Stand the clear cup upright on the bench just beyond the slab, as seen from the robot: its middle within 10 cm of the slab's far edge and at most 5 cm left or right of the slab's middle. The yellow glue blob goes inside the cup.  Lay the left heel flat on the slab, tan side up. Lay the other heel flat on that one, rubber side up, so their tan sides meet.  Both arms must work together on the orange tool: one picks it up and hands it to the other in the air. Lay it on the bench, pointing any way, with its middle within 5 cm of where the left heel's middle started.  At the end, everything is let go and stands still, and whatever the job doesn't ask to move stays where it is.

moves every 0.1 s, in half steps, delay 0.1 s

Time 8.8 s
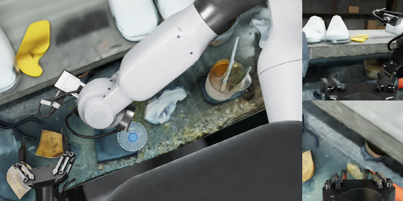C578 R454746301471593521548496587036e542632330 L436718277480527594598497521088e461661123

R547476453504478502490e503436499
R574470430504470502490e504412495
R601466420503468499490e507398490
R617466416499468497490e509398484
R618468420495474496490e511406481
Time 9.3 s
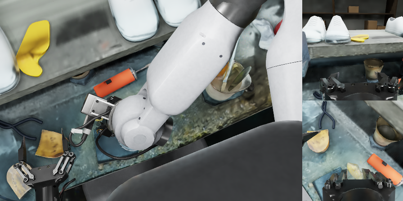C578 R470739287464592517529494596036e543615328 L436718277480527594598497521088e461661123

R603472434496482494490e509426480
R567482457498488495490e506454487
R530494481497494497490e502480495
R509500495
hold
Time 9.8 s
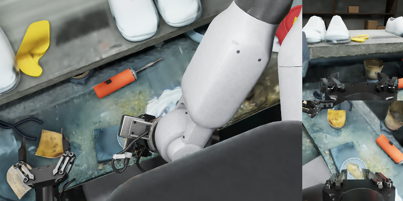C578 R486734276465593510517496598036e544601325 L436718277480527594598497521088e461661123

hold
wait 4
R500512500
R500524500
R500532500e508554517
R499522502e521552518
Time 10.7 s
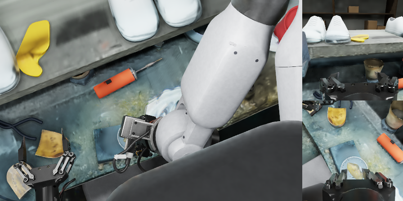C578 R487737276466593510517496599036e544603326 L436718277480527594598497521088e461661123

R498520499
R496524500
R499522502e511540509
R499516502e519538511
R497514501
